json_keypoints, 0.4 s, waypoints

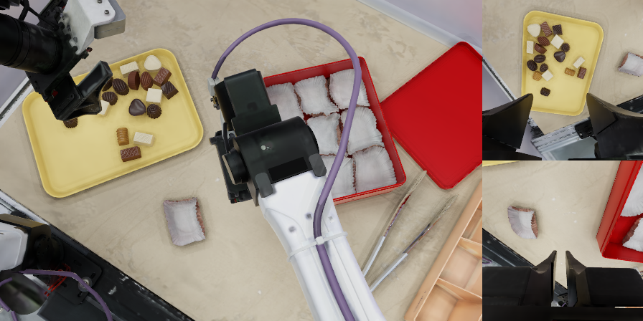R 264 67 119, 7 26 -96, 74 -66 -12, 13. L 264 348 179, 43 -23 -88, -45 -89 1, 87. Camera 153 -2 751, 22 14 -96, 53 -85 0
{"right": {"points": [255.6, 36.0, 234.3, 252.1, 77.7, 120.6, 276.3, 56.1, 116.7]}, "left": {"points": [213.3, 375.4, 284.2, 240.3, 300.6, 179.8, 288.3, 395.8, 178.5]}}

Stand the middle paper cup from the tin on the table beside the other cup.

{"right": {"points": [278.8, 14.6, 233.9, 299.6, 28.9, 115.5, 323.0, 6.5, 121.5]}, "left": {"points": [212.8, 375.7, 283.5, 240.3, 300.9, 179.1, 288.1, 396.2, 177.9]}}
